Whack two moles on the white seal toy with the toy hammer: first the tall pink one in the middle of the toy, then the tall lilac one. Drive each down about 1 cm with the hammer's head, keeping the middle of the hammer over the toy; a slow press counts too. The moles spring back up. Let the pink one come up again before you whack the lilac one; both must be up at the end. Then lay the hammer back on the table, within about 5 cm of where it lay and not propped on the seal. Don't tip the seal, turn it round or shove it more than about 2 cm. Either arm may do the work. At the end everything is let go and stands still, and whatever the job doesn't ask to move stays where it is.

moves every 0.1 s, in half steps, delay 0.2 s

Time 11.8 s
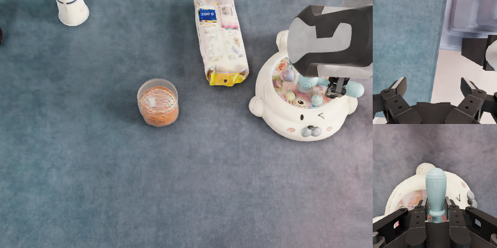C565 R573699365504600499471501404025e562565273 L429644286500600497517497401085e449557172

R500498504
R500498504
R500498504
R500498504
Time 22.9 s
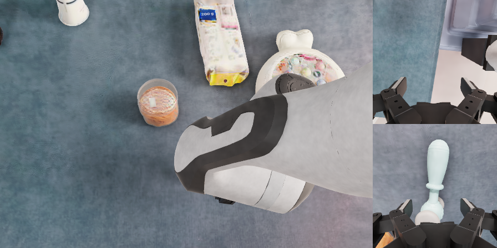C565 R516712322475597501494499400076e557560264 L429644286500600497517497401085e449557172

R504490498
R502492500
R500496500
hold
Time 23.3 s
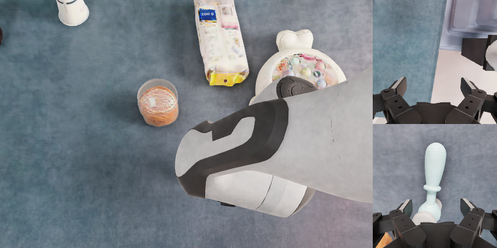C565 R517711322476597501495500400076e557559263 L429644286500600497517497401085e449557172

hold
hold
hold
hold
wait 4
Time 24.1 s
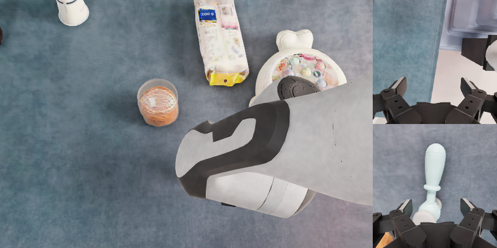C565 R517710321476597502495500400076e557559262 L429644286500600497517497401085e449557172

hold
R492502505498506500476
R487502507498510500476
R481502509498514500478
R481502509500512500492
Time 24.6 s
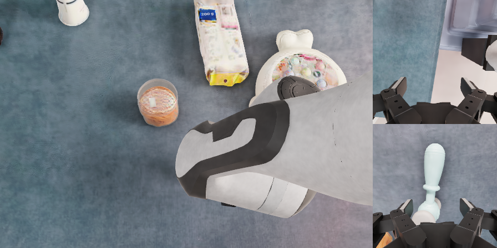C565 R517710321476597501494500400067e557559262 L429644286500600497517497401085e449557172

R477502511500514500500
R477502514500516498500
R481504515502514498500
R487504515502510498500
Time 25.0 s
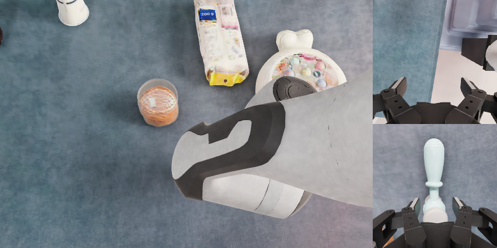C565 R515710321476597501490499401052e556559261 L429644286500600497517497401085e449557172

R493506516502506498500
R497506514502506498500
R499506516502506498500
R497506514
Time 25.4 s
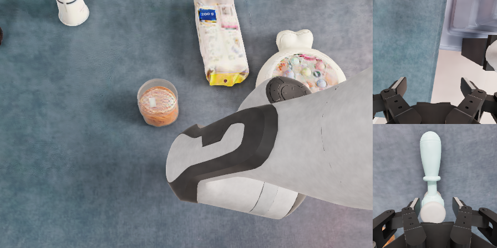C565 R513710321476597502487499401052e555559261 L429644286500600497517497401085e449557172

R495508512
R495508508
R498508504
R500506502
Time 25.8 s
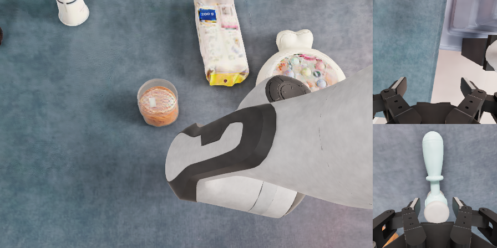C565 R513710322476597503484499401052e555559262 L429644286500600497517497401085e449557172

R502504502
hold
hold
hold
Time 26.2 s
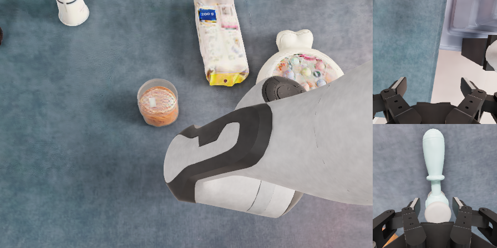C565 R513711323477597503484499401052e555560263 L429644286500600497517497401085e449557172

hold
hold
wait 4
R502496500500500500460
R502496500500500500460
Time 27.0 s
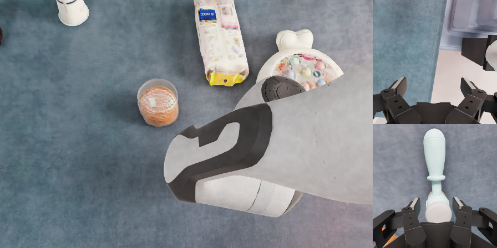C565 R513711323477597503484500401052e555560263 L429644286500600497517497401085e449557172

R502496500500500500460
R502496498500500500465
R502496498500500500465
R502494498500500500465
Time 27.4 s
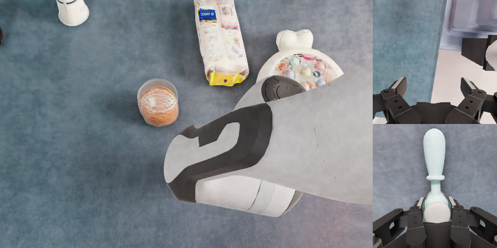C565 R513711323477597503484500401035e555560263 L429644286500600497517497401085e449557172

R500494498
R500492498
R500462498
R502432498
R517388517498498496490
R534352534499498492490
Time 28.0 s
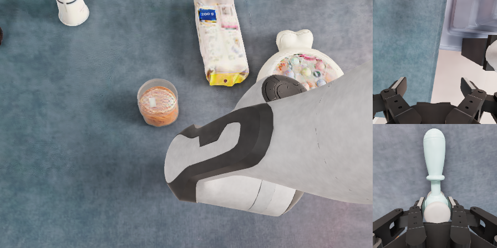C565 R513710323477597503484500401035e555559261 L429644286500600497517497401085e449557172

R565362575499498486490
R587388606499500482490
R603434631497500480490
R609478646495498480490
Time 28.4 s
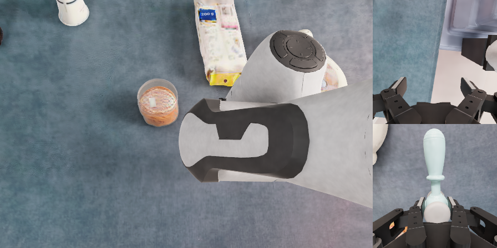C565 R518693331482598503486500401035e558554250 L429644286500600497517497401085e449557172

R606512655491498479490
R599532661491498481490
R587546660489498483490
R580550656491498485490
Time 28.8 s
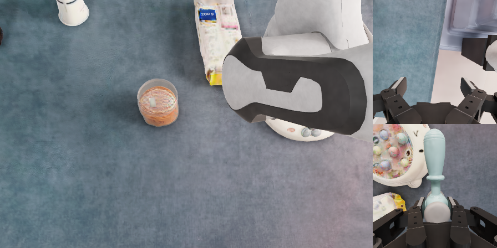C565 R538683350495600504486503401035e562555253 L429644286500600497517497401085e449557172

R561546630493498491490
R545540607494498496490
R520528567494496500490
R503518538496494500490
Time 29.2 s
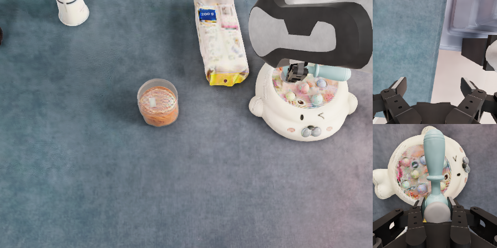C565 R552688370502600501485502401035e564562269 L429644286500600497517497401085e449557172

R491510519496492502490
R487504509496492502490
R488504505496492502490
R488504505498492502490
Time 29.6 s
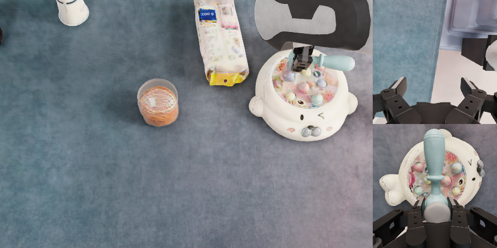C565 R555690376503600500484501401035e565566275 L429644286500600497517497401085e449557172

R488506505498494502490
R490508503
R494508504
R496506502
